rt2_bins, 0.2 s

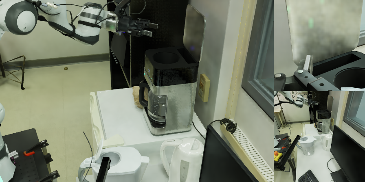R 752 148 448, 74 -67 -9, -67 -74 -1, 84. Camera 130 -1089 1005, 34 78 -53, 92 -40 0

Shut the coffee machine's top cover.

0 147 128 135 125 125 131 12
